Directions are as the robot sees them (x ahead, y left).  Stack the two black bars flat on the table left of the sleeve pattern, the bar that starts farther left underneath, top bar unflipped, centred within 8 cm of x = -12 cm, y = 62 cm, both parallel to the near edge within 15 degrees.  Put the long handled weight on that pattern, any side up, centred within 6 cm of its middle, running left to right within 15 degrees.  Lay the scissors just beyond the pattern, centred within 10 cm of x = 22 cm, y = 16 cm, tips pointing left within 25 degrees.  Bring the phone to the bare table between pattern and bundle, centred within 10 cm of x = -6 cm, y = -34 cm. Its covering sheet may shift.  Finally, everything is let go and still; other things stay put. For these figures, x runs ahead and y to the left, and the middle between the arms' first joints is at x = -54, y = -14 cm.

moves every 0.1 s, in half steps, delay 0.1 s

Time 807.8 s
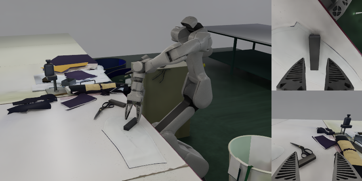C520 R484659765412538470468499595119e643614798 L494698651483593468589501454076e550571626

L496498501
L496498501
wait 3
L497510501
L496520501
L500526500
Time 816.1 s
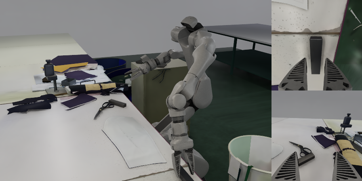C520 R483661767413540471467498594119e641617798 L557703518511593465594501533064e581572607

R407508562505494491490 L451404542499508504500
R392508569507494492488 L414430573498512506500
R384506573509494493493e318592574 L395462594497514508500
R381506576510494491488e319556587 L397484607500516506500
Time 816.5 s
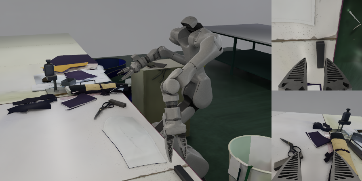C520 R464665783418548470464496593103e613642806 L546688530508593464596502527064e591559606

R379506579510492491492 L403492607501516504500
R381506582512492491488 L406492606499518504500
R382508585512494491493 L406494611499518504500
R381508586512496491489 L408496613499518504496
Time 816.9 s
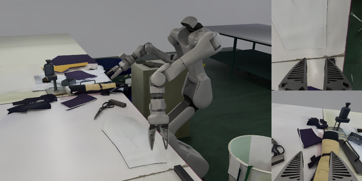C520 R442669800423557470459493591086e581647822 L526687552500593463599506515064e589555607

R380506588512494491493 L411498616499518502500
R386504584514494492489 L414500618499518502500
R393500582513496494493 L414502618501518504500
R408502571510498495492 L417504621501518504500
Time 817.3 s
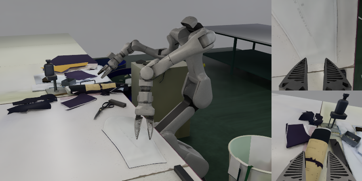C520 R421673816430565472455490589070e558638833 L508686575493593464600509503060e579553611

R419504564510498497500 L419502622499518502500
R441500545507498498500 L423502623499518502500
R456494533 L422504625501520503500
R476494514 L426506626501520503500
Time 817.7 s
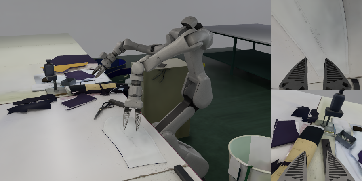C520 R408676826432569474453487587064e545630835 L493686597487593465599511492060e568552616

R490494505 L428504627499518502500
R496496501 L431504630499518502500e436520547
L432504628501518503500e442522549
L439508625501518503495
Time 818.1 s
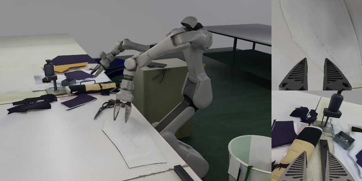C520 R406675828432569474453487587064e543629835 L475686626479593469596515478060e554554627

L438506629501518503495
L439504633501518503500
L440504634499518502500
L444504635500518500500
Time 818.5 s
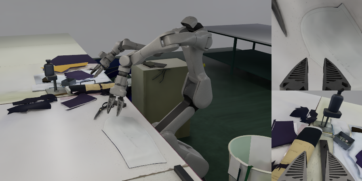C520 R405675828432568474453486587064e542629835 L462686652473592473592517466055e543557639

L445504638502518501500
L449508639501518503500
L451512640501518503500
L452522642502518501500
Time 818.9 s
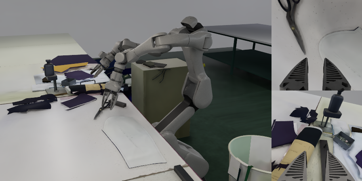C520 R405675828432568474453486587064e542629835 L450687679468592477587520455055e534562657

L453530640502518501500
L462538629501518503500
L468542618501516503500
L474536595502512501500
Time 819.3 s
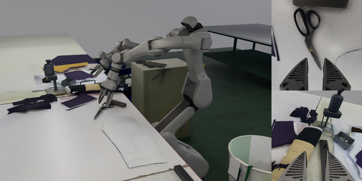C520 R405675828432568474453486587064e542629835 L441693704464592482581521446055e531570676

L480530578502510501500
L489516543
L496506516
hold
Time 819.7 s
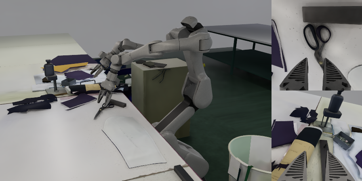C520 R405675828432568474453486587064e542629835 L438698717463592486578522442055e532577689

L496496499
L496496499
L496498499
hold
hold
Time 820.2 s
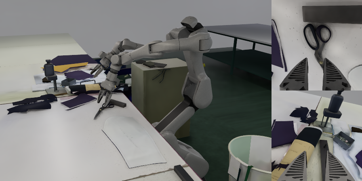C520 R405675828432568474453486587064e542629835 L438698716463592485578522442055e532578689

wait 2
L500508500
L500518500
L503522499
L503522499
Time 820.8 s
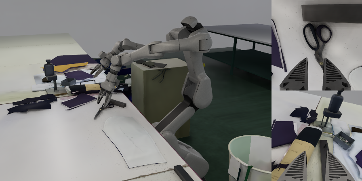C520 R405675828432568474453486587064e542629835 L438700716463592485578522442055e532579690

L502522501
L502522501
L502516501
L502512501
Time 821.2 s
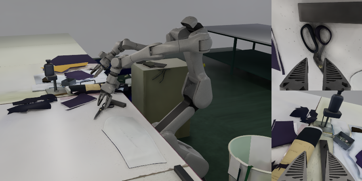C520 R405675828432568474453486587064e542629835 L438703716463592485578522442055e532582691

L500506500
Le499510496
Le500508494
L508506495
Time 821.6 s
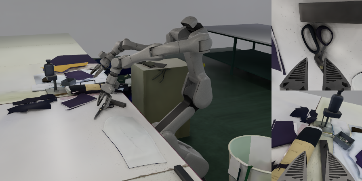C520 R405675828432568474453486587064e542629835 L437704717462591486578523441055e532583691

L506504496
hold
hold
hold
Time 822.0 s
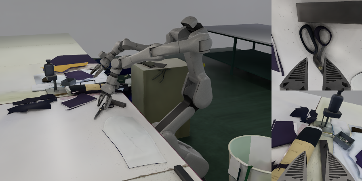C520 R405675828432568474453486587064e542629835 L438705716463592485578522442055e532583691

hold
hold
hold
hold
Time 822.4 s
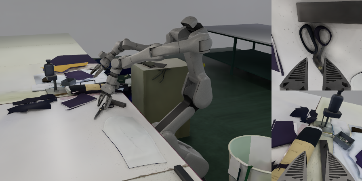C520 R405675828432568474453486587064e542629835 L438705716463592485578522442055e532583691

L500500500500500500490
L500500500500500500490
L500500500500500500481
L500500500500500500481
L500500500500500500481
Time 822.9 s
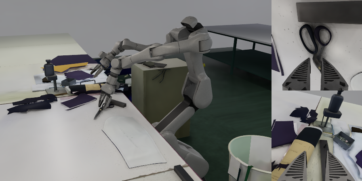C520 R405675828432568474453486587064e542629835 L438705716463592485578522442037e532583691

L499500502500500500482
L499500502500500500490
L499500502500500500490
L499488502500500500490
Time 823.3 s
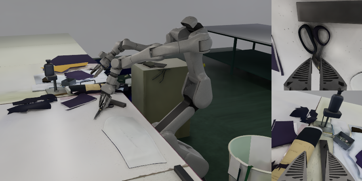C520 R405675828432568474453486587064e542629835 L438705716463592485578522442027e532583691

L500478500
L496466499
L495464496
L497454497
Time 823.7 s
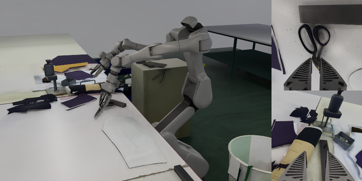C520 R405675828432568474453486587064e542629835 L438701717463592485578522441027e532580689

L497448497
L495464496
L495484496
L499496497
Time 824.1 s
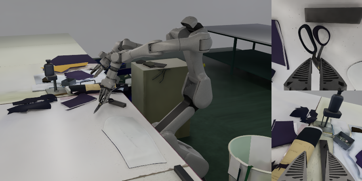C520 R405675828432568474453486587064e542629835 L438694717463592485578522441027e531576686

L499496497
L499496497
hold
hold
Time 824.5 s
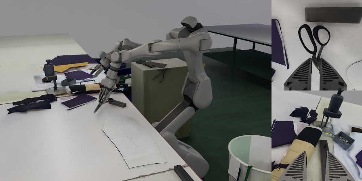C520 R405675828432568474453486587064e542629835 L438693716463592485578522442027e531575685

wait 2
L500494470500496500490
L500486441499490502490
L498480399501482503490
L500478377501480503490
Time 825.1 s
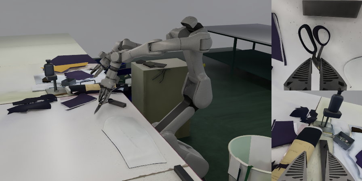C520 R405675828432568474453486587064e542629835 L439692709463592484581523446027e531573679

L497480356502476505490
L497484350502476505490
L500492342501474504490
L501496345501474504490
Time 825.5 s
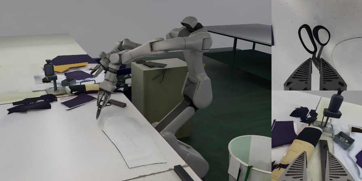C520 R405675828432568474453486587064e542629835 L439689682465591479588525460027e532569662

L502500348501476504490
L501502347501476504490
L501502345501474504490
L503502346501474504490
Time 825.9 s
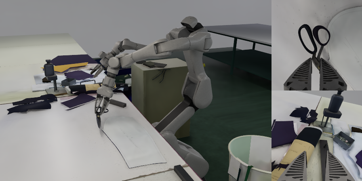C520 R405675828432568474453486587064e542629835 L440689655466590474593527474027e536568649

L504506348501476504490
L506506349501476504490
L507510353501476504490
L505514359501478504490
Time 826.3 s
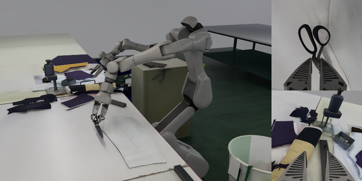C520 R405675828432568474453486587064e542629835 L440689621469589468595530493027e540570640

L503540403501484503490
L502564443499490502490
L501564485e493552514
L501548503e497540509
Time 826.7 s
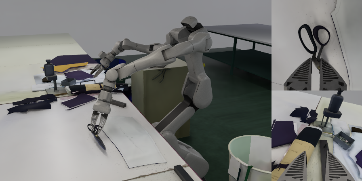C520 R405675828432568474453486587064e542629835 L440696603470589465594533503027e539577640

L506536502
L502524501
L495510502500504500524
L495504502500504500524
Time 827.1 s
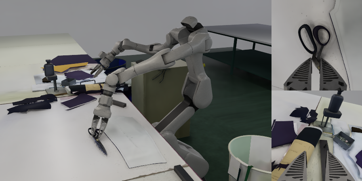C520 R405675828432568474453486587064e542629835 L441702603471589465595532504030e539582642

L496500501499502502518
L497502503
hold
hold
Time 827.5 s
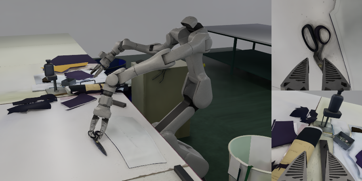C520 R405675828432568474453486587064e542629835 L441702604471589465595532503049e539581641

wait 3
L502472501
L501442503
L505420527499514497500
L508418554499528496500
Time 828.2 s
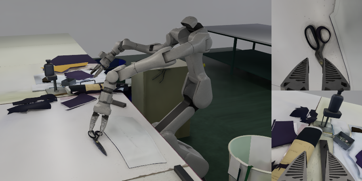C520 R405675828432568474453486587064e542629835 L441695606470589466595532500049e541577638

L513446581498540495500
L517474600498548495500
L520492614498552493506
L517492611498554493506
